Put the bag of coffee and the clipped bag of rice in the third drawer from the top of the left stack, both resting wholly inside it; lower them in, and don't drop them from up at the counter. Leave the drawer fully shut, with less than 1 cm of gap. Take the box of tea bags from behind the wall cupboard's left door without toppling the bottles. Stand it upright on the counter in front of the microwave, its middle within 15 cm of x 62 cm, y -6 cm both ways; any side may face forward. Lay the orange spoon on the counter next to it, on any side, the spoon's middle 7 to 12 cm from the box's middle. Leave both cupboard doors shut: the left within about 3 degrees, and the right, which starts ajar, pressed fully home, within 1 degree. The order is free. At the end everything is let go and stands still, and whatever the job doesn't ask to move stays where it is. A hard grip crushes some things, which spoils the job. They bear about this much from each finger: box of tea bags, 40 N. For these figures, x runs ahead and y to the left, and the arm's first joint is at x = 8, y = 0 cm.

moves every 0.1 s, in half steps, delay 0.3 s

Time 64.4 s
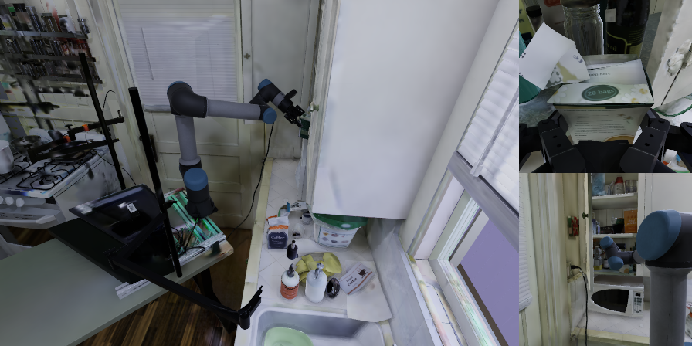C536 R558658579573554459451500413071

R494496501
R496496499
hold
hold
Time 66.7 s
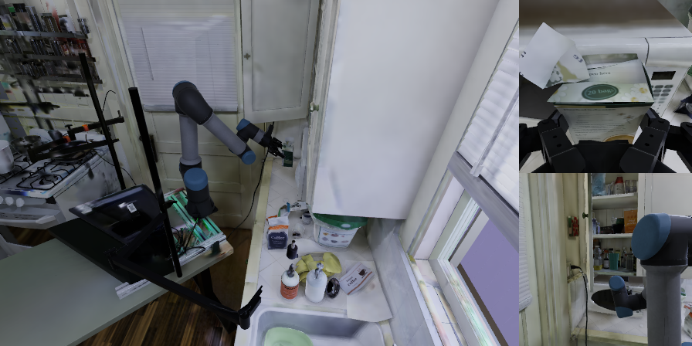C536 R538710586583553484481500402071

R503648563500508500490
R504616545500506500490
R502588527
R502570514
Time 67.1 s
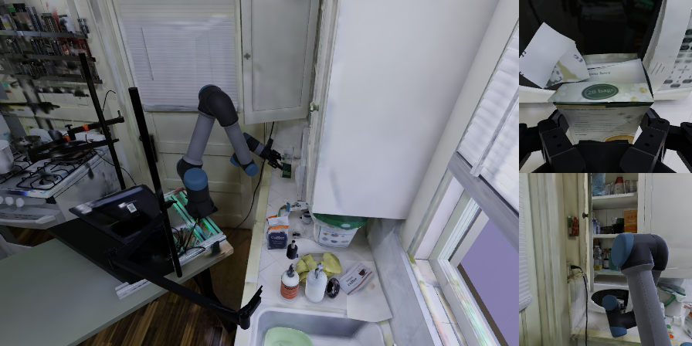C536 R538738596583554483480500402071

R501548506500502500514
R501532504500500500514
R502520502500500500514
R502512502500500500514
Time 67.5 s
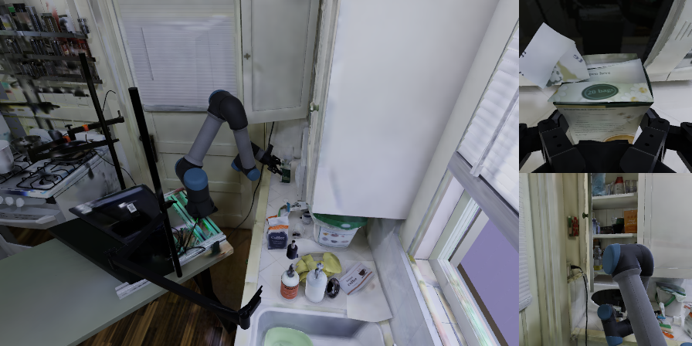C536 R538747599582554482478500402071

R502506500500500500512
R502504500
hold
hold
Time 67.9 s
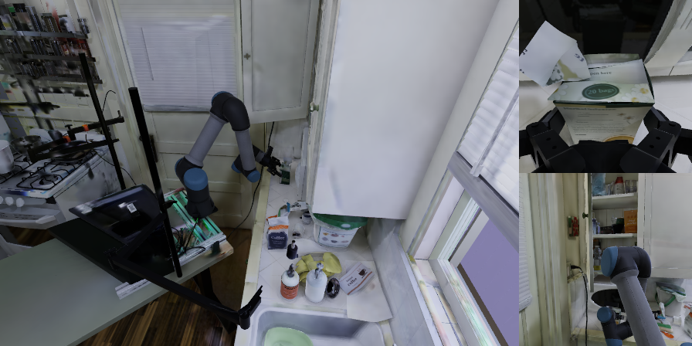C536 R538750599582554482478500402085

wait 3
R485490504
R469480506
R435454513
R406430519500496498500
R394390519499482492500
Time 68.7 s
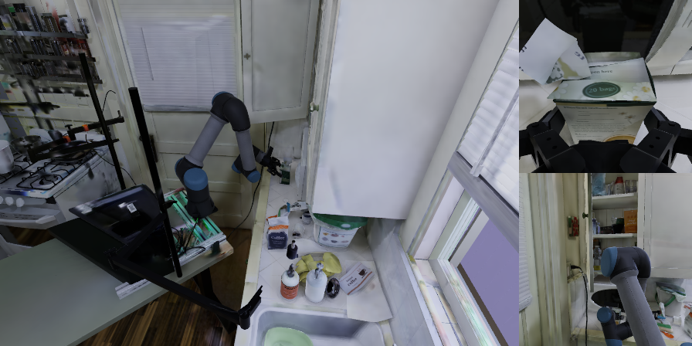C536 R538750599582554482478500402085

R391356517500468486500
R391324517499452478500
R392300517498440471500
R374304534499444465460
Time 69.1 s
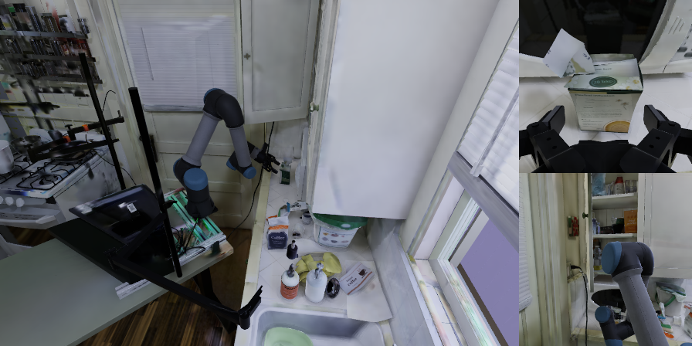C536 R529743601583553484481500402085

R355314552498452461460
R332344575500470458460
R313370590502482458490
R312388612504492458460
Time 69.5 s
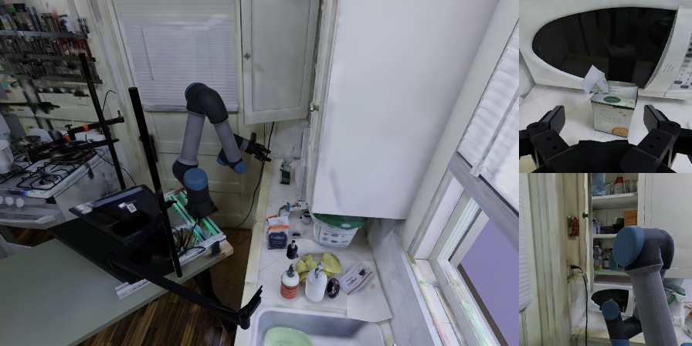C536 R514718605591542505505501400085

R315400631506498460460
R352408660505500462460
R384414685507500467460
R424406675504498472467
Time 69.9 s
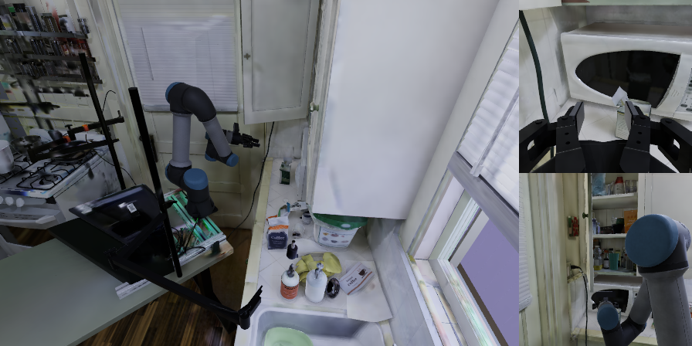C536 R493702617596526512512499401045

R453400655503498478482
R480384596502498486494
R498372542501500492500
R510394485
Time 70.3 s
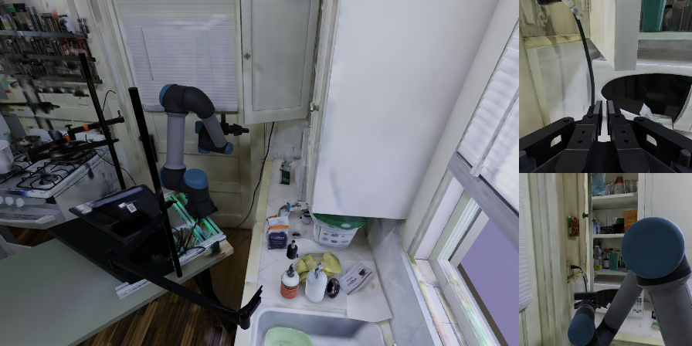C536 R481691638598512512513500401005

R518418446
R524448417
R527472399
R539486370500506500499
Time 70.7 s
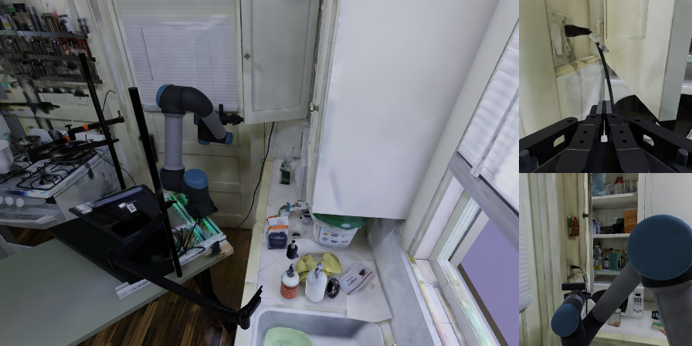C536 R481680643599509513513500401001

R551492346500508500499
R568496326500512500499
R581496314500514500499
R596498312500514500499
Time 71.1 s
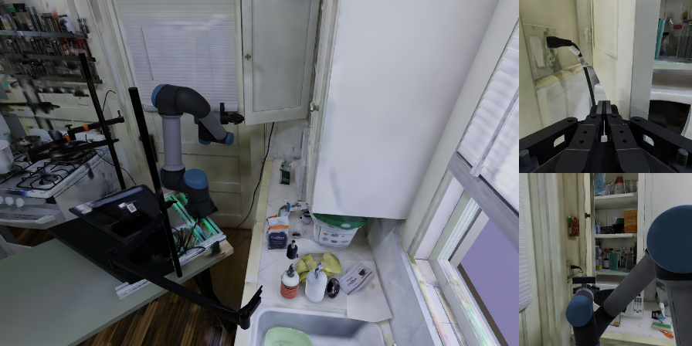C536 R485675630599509512512500401001

R606498313500516500499
R619498321500516500499
R630498327500516500499
R642500339500516498499
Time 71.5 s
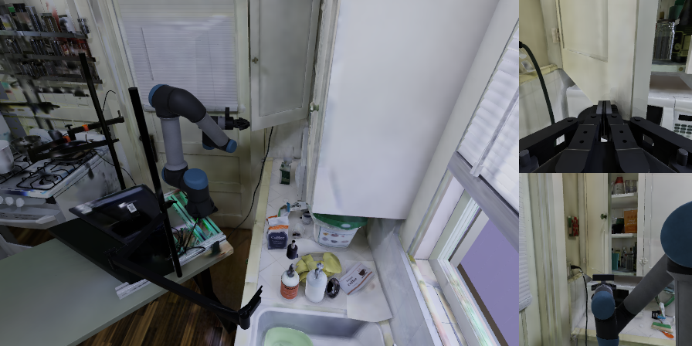C536 R496675608599509506506500400001

R652500346500516498499
R655500363500514498499
R657498375500514500499
R642500397500512500499
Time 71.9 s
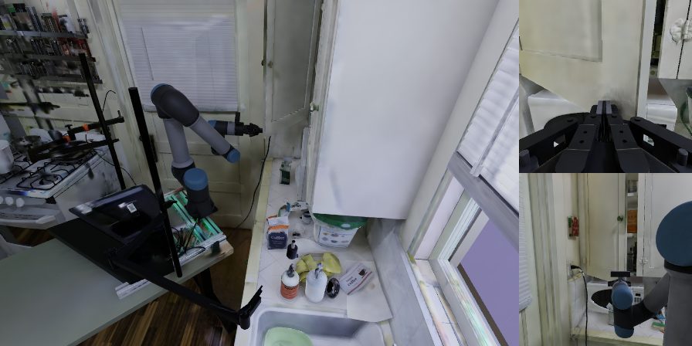C536 R513675589600509499499500400001

R629498416500510500499
R610500435500508500499
R596500451500508500499
R578500465500506500499
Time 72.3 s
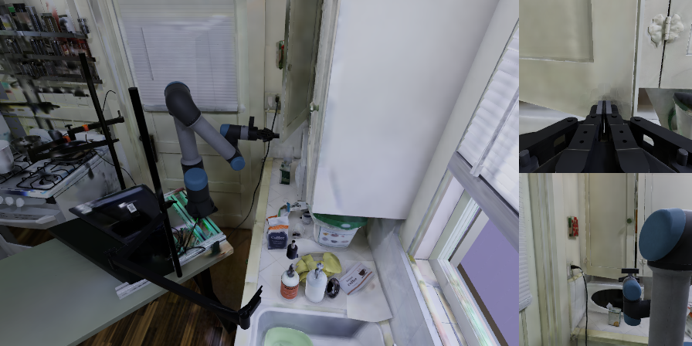C536 R531675575599509494494500400001

R563498473
R553498479
R547500483500504500499
R542500486
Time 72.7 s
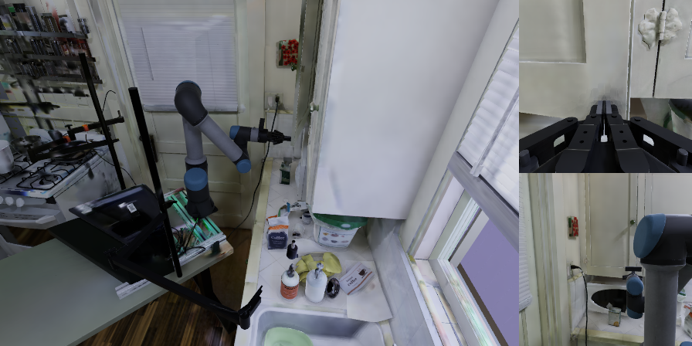C536 R542675569599509491491500400001

R542500488
R540500488
R540500488500504500499
R540500488
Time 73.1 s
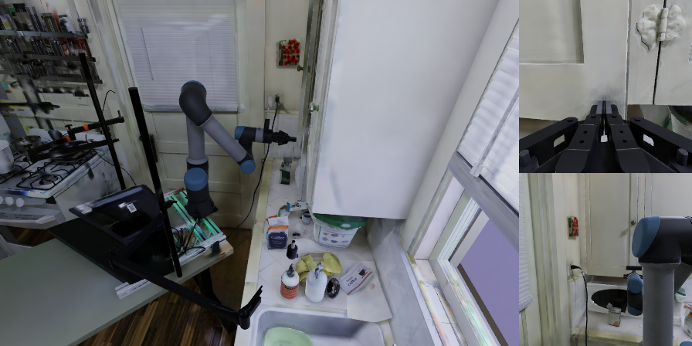C536 R547674567599509490490500401001

R542500488
R542500488
R542500488
R540500490500504500499
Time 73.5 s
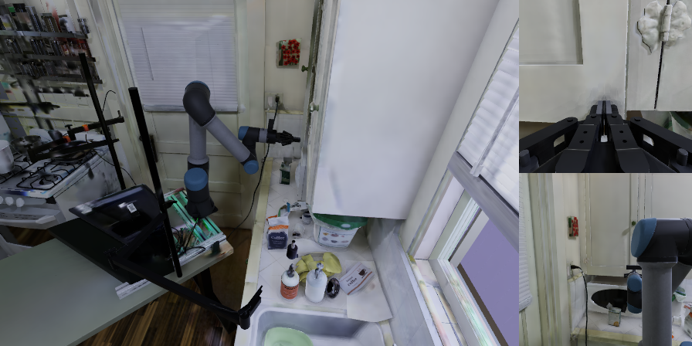C536 R552674566599509489489500401001

R538500489
R527500492
R517500492
R511500495
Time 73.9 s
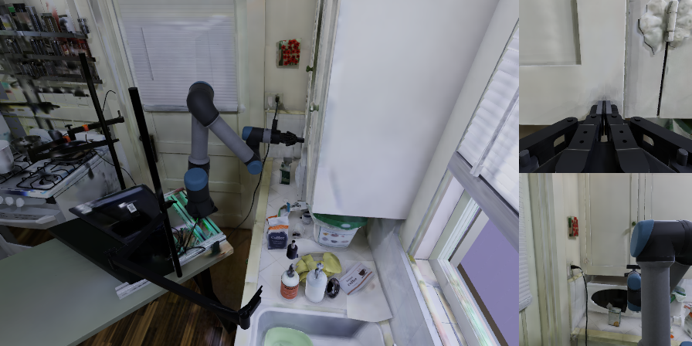C536 R557674565599509488488500401001

R505500497
hold
hold
hold
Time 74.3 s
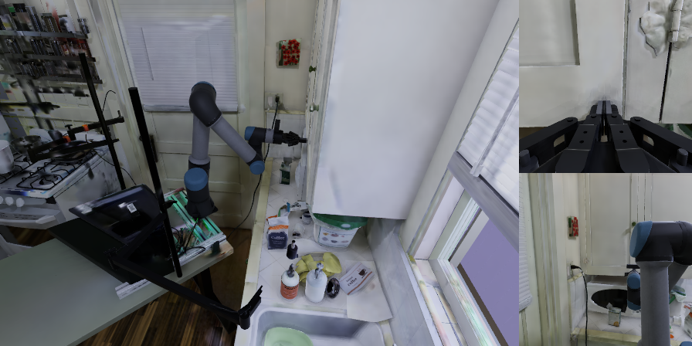C536 R559674564599508487487500401001

R484498502
R465496507
R430476512503500492499
R398454518506500487499
R376400517517498464499
R361352514528498445499
R347312512539494427499
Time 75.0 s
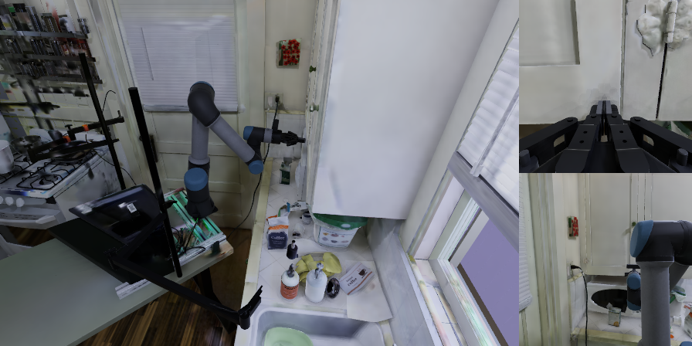C536 R556674564599508487486500401001

R337286513546492416499
R326276513551486410499
R318274516554482407499
R310276517556474405499
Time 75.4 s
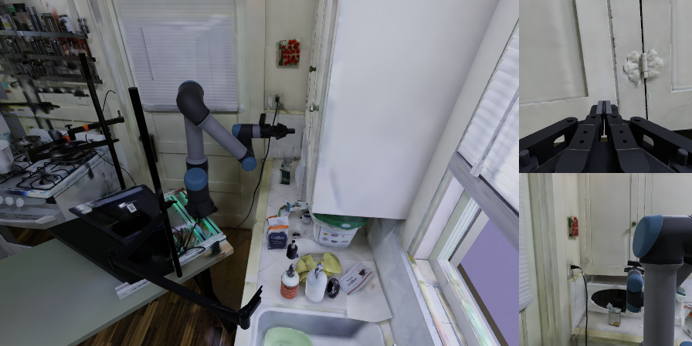C536 R539655566598486487489515402001

R303280518558468403499
R297284517563462402499
R292288514565456402499
R286292512567448401499
